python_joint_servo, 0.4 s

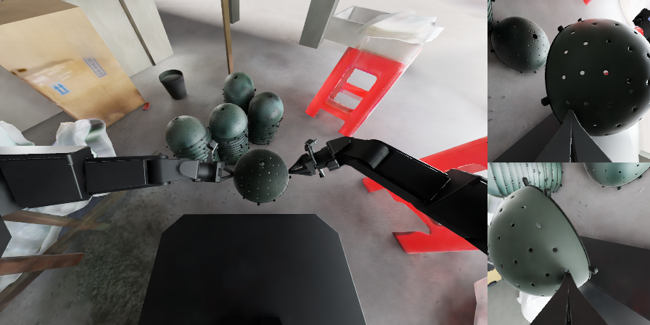R joints -26 49 48 -106 -119 -37 53, 436 -148 329, -7 75 -66, -25 -65 -72, 0. L joints 51 -48 -96 111 109 12 -12, 430 68 314, 19 -77 -61, -34 -64 69, 0. Torso joints 322. Base. Camera 218 22 771, 50 0 -87, 0 -100 0
right.servo_j([-0.461, 0.861, 0.844, -1.857, -2.084, -0.644, 0.922])
right.gripper.move(0.000)
left.servo_j([0.897, -0.843, -1.683, 1.929, 1.904, 0.208, -0.207])
left.gripper.move(0.000)
torso.move(0.322)
base.move(0.000, 0.000, 0.000)

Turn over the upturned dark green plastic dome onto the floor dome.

right.servo_j([-0.461, 0.860, 0.845, -1.858, -2.085, -0.646, 0.920])
left.servo_j([0.899, -0.819, -1.674, 1.956, 1.907, 0.189, -0.208])
base.move(0.012, -0.016, 0.030)
